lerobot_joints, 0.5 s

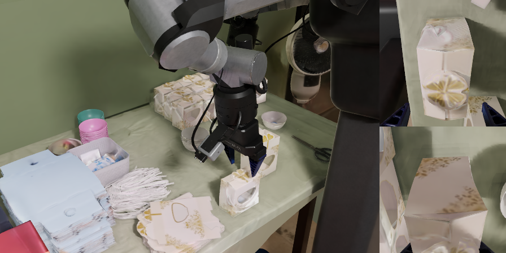R joints -67 -22 61 -53 -73 66 41, 432 -22 107, 0 18 -98, -100 2 0, 48. L joints -26 81 -72 -137 40 53 -75, 130 225 115, -1 -14 -99, 100 1 -1, 67. Camera -418 836 707, 67 -55 -51, -64 -77 0
{"right_j1.pos": -67.4, "right_j2.pos": -21.8, "right_j3.pos": 61.0, "right_j4.pos": -53.0, "right_j5.pos": -72.9, "right_j6.pos": 66.2, "right_j7.pos": 41.4, "right_grip.pos": 47, "left_j1.pos": -25.6, "left_j2.pos": 81.2, "left_j3.pos": -72.5, "left_j4.pos": -137.3, "left_j5.pos": 40.1, "left_j6.pos": 52.6, "left_j7.pos": -75.5, "left_grip.pos": 65}

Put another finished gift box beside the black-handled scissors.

{"right_j1.pos": -68.2, "right_j2.pos": -26.3, "right_j3.pos": 60.6, "right_j4.pos": -62.6, "right_j5.pos": -72.8, "right_j6.pos": 69.6, "right_j7.pos": 46.5, "right_grip.pos": 42, "left_j1.pos": -27.9, "left_j2.pos": 87.4, "left_j3.pos": -69.7, "left_j4.pos": -140.7, "left_j5.pos": 47.1, "left_j6.pos": 51.5, "left_j7.pos": -72.7, "left_grip.pos": 66}
